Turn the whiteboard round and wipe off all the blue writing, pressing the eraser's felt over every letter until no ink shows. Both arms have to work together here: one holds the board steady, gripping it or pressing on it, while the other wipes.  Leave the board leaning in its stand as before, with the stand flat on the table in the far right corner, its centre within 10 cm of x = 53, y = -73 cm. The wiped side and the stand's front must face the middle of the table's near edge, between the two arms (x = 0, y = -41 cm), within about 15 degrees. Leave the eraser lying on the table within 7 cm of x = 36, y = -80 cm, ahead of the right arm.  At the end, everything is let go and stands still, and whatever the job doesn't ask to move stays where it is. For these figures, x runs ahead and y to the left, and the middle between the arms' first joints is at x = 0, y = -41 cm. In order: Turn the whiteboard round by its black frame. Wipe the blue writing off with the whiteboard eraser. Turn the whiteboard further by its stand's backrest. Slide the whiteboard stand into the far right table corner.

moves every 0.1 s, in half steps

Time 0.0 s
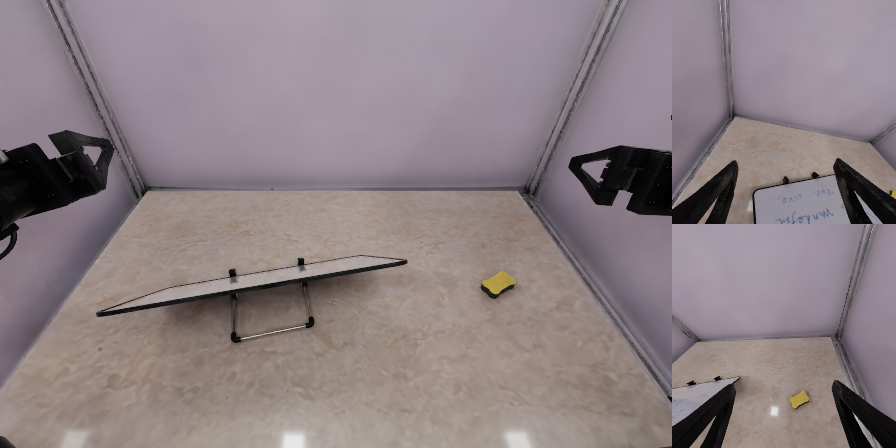C540 R588559348481527594597517515094 L418553345505516599596472500094

R501522507492510503474 L502514510497512505460
R502544514483518507474 L505530521494524511460
R504582527467534512483 L508558536486542522460
R507618538451548515500 L518578543483560532460
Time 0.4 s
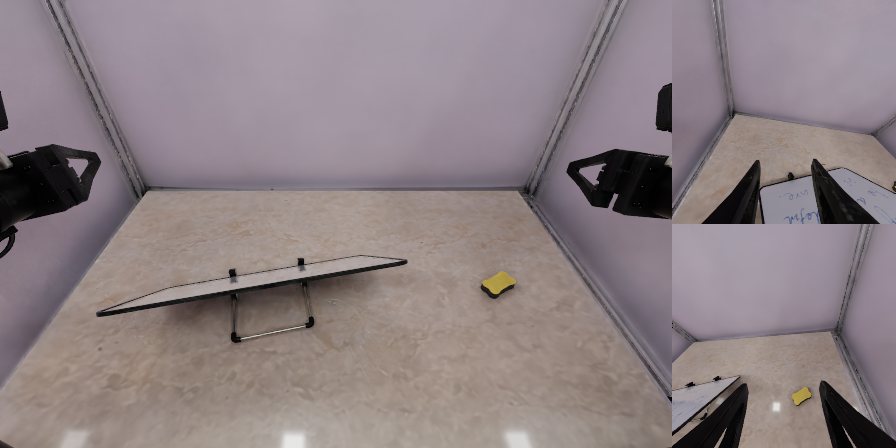C540 R586564350485534593598520509068 L415558349509522597597476496041

R514642541442560515500 L533588544480576537460
R521650538440568516500 L544592537480586539469
R524638531445572514500 L550588529482592538486
R524624528451574515500 L547586522485594537500
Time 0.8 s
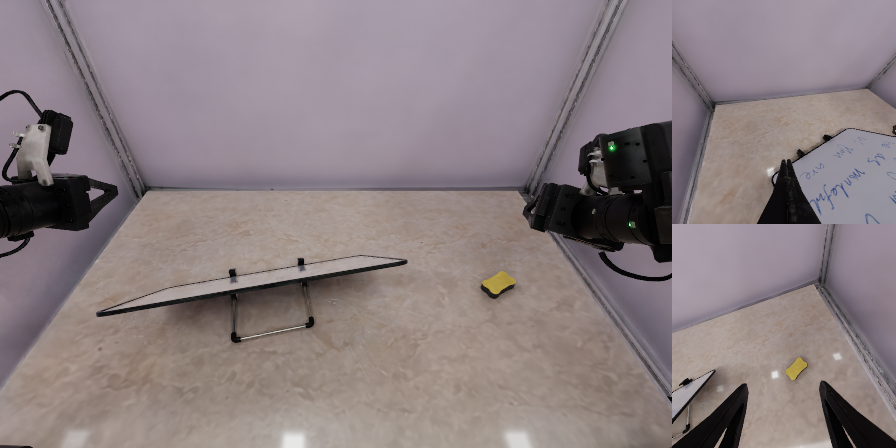C540 R585591357504565576595522476068 L416577357533543584594489469000

R519606528457576513500 L541582521489596535500
R516608529457576513500 L536568521495596531500
R514614525455576513500 L531566527499596529500
R512618520453574512500 L529572527499594527500
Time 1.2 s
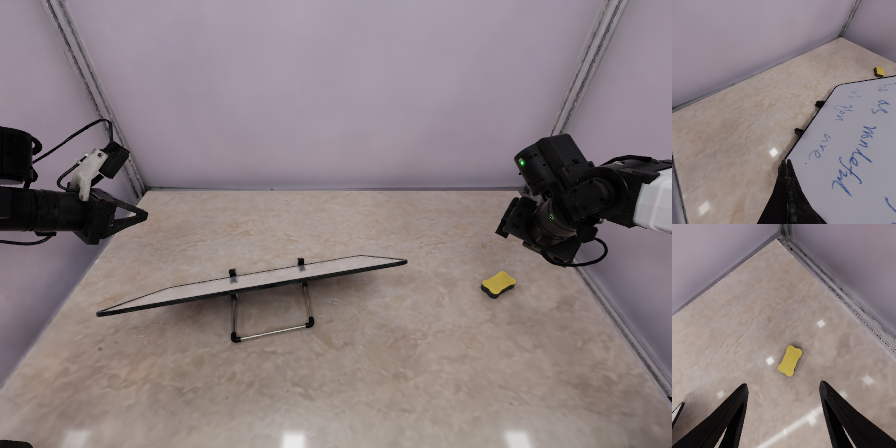C540 R585610363521583553580517443068 L418594364555559559576495435000

R510620516454574510500 L525580529499594524500
R509620514452572509500 L524586528497592523500
R510608503461560506500 L518588525495592522500
R513594493467548507500 L515590519493590521500
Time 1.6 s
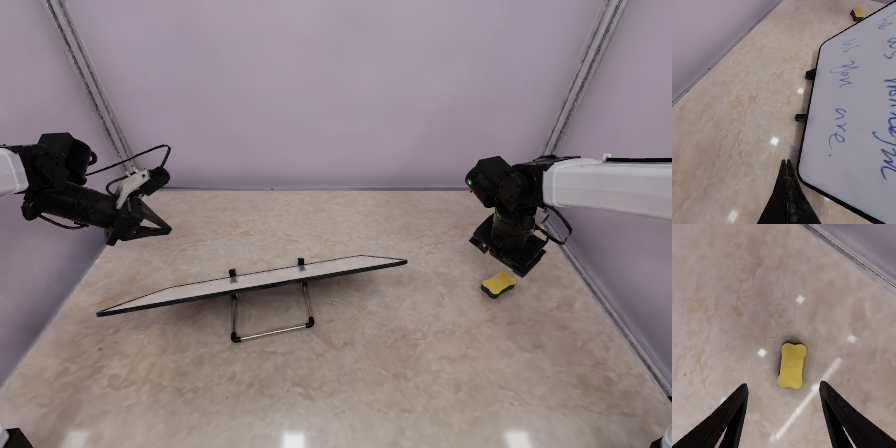C540 R584628369528592528562505422068 L419609372564569534548498412000

R512564481479532505500 L513578505492584516500
R508540484489520503500 L508568493490576515500
R507518488496512500500 L504546480490560511500
R507510490496508498500 L500528475491548509500
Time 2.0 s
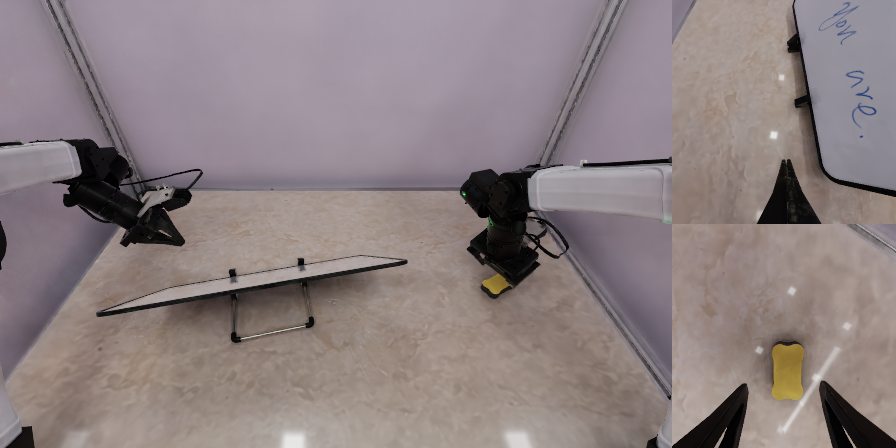C540 R584636367528594518552501415068 L419624377564577506512498401000

R510508489496508498500 L500506470492530503500
R510508489495506497500 L503494472493520501500
R510508489495506497500 L504488475494510499500
R510508489495504497500 L505486482495506497500
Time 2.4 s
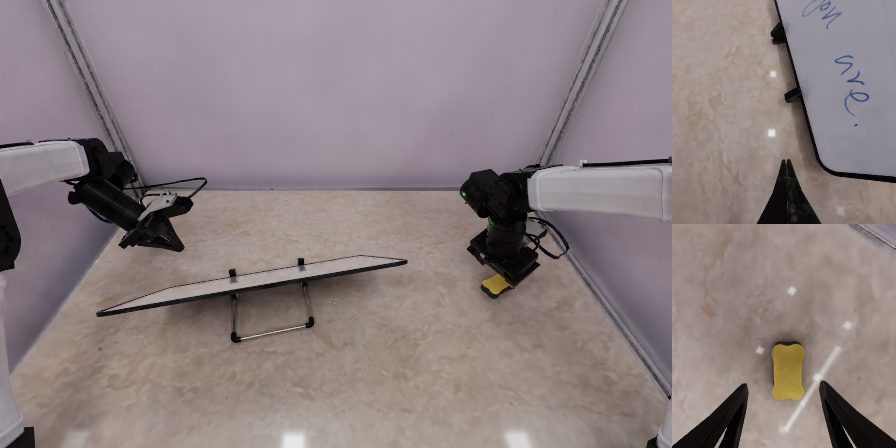C540 R584636367528594518551501414068 L419625376562578499503496400000

R508508489495504497500 L503486486496504495500
R507506490495504497500 L505486487496504495500
R507504490 L506488489497502496500
R506502492 L506490492
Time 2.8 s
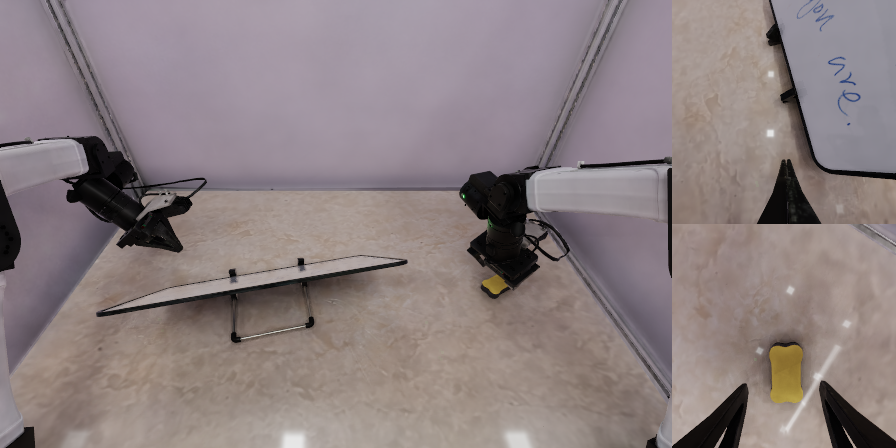C540 R585637367529594517550500413068 L419624374562578497501495400000

R505500496 L505494496
R504498497 L504494497
L504494500
L504494500
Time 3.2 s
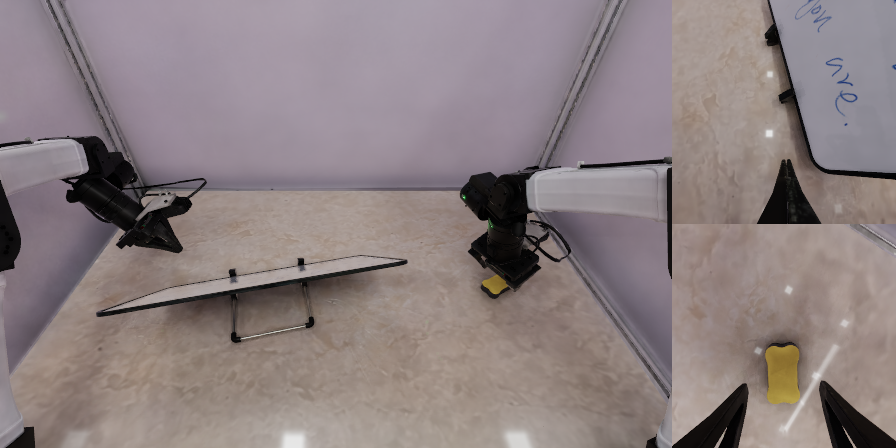C540 R585637366529594516550499413068 L419624374563578496501494400000

L504494502
L502496501
L502496501
hold
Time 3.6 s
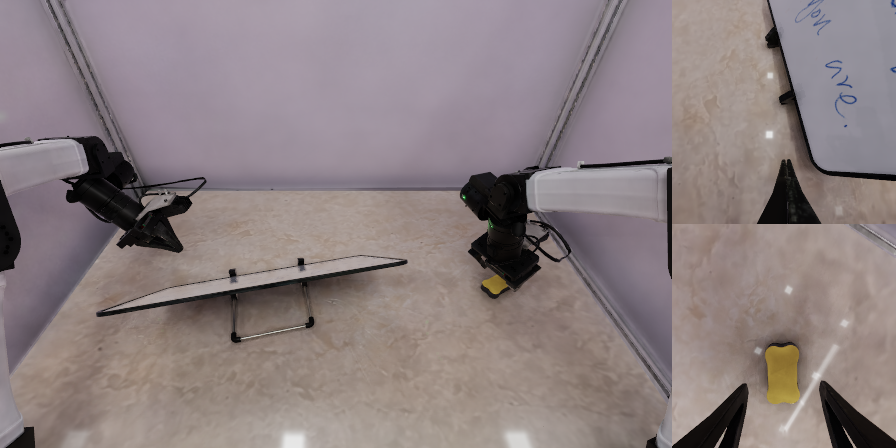C540 R585637366529594516550499413068 L419624374563577497501494400000

hold
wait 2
R501514503 L500514487
R500530504 L503530472
R501542503501500498493 L508550450500502500500
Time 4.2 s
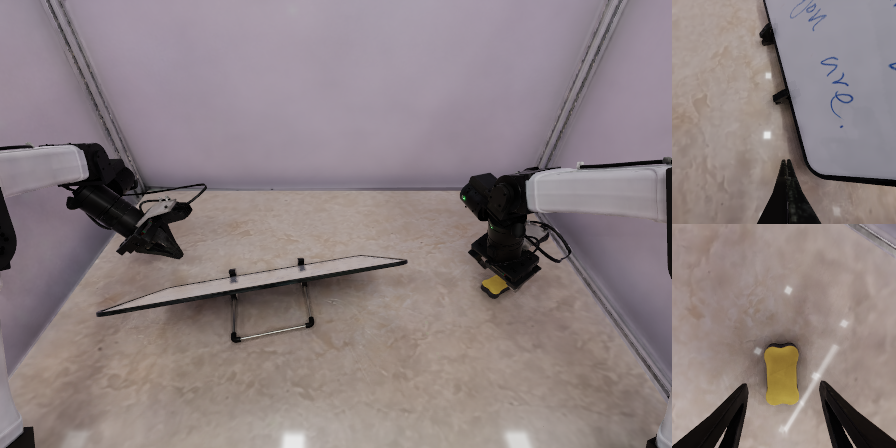C540 R585638366529594515550499413067 L420627370564577495501492400000

R501550503500500500493 L509558444
R500540504502500501489 L511546445506502501500
R497526510504500502494 L512530452511502501500
R496514512505500503490 L508510450513500500500
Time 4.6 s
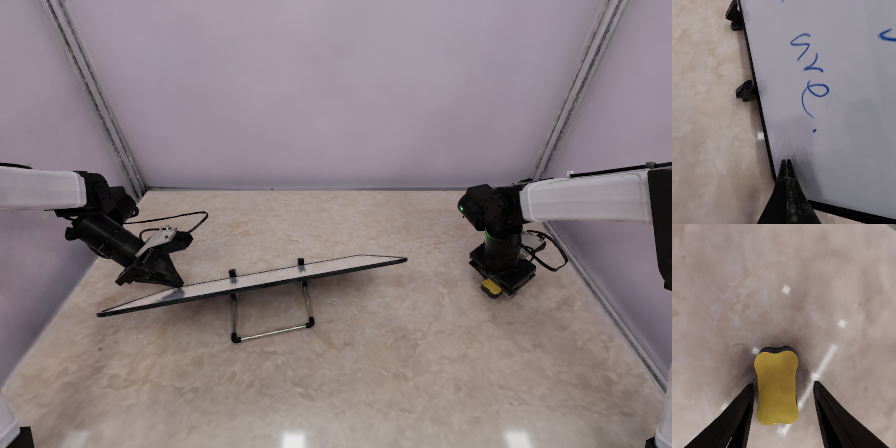C540 R586643365530594514549497413055 L421634358564577493501491400000

R497510510504500502494 L503502438512498502500
R497510505502500501490 L506502411506498501500
R498510504502500501494 L508506394504500502500
R498510504502500501492 L515508386502508501500
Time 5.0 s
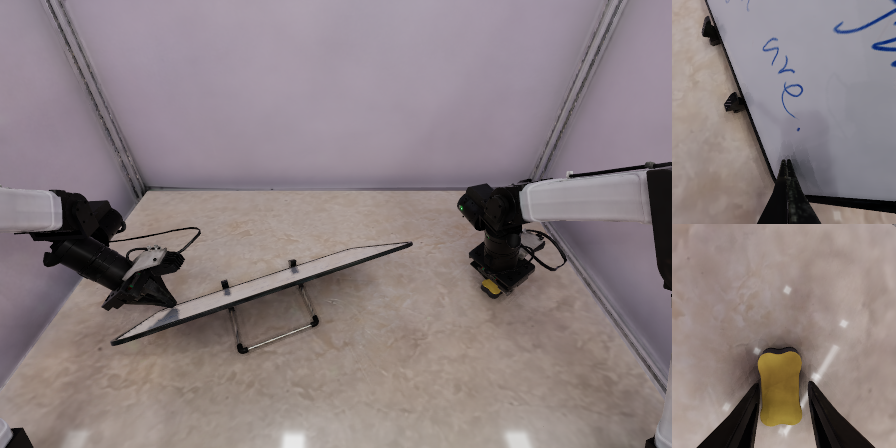C540 R586643366530594515549498413044 L423633344564577497501496400000

R498508504 L523510383500514500500
R499506502502500501460 L535510385500516500500
R499504502500498500460 L545512384500516500500
R500502500500500500464 L558512386499510502500
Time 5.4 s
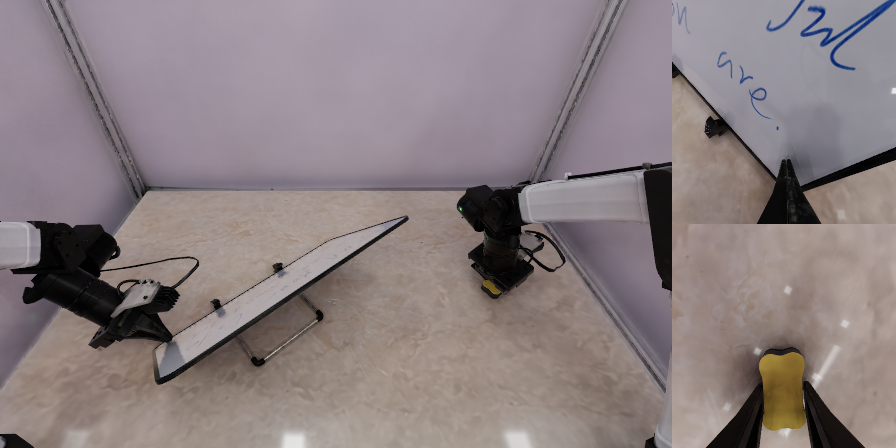C540 R585644366530594515549499413037 L429632326565576495493499400000

R500502500500500500464 L563512393497502501500
R500480500500500500464 L573512405495496502500
R498458499 L576514416493492501500
R498418495505492498490 L580514429491492500500
